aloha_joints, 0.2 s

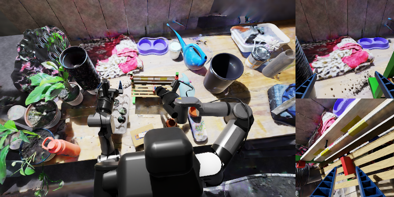R joints -79 -66 65 -131 -38 68 42, 470 -58 211, 75 30 -60, -27 -68 -68, 36. L joints -21 9 12 -129 -162 -66 -85, 535 222 237, 96 -13 -23, -13 -99 0, 101. Camera 19 30 1137, 39 -2 -92, -9 -100 -2
[-0.371, 0.151, 0.207, -2.252, -2.832, -1.154, -1.490, 1.00, -1.375, -1.156, 1.130, -2.286, -0.655, 1.190, 0.730, 0.35]

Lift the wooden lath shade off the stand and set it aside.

[-0.371, 0.151, 0.207, -2.252, -2.832, -1.154, -1.490, 1.00, -1.656, -0.960, 1.198, -2.055, -0.987, 1.420, 0.408, 0.35]
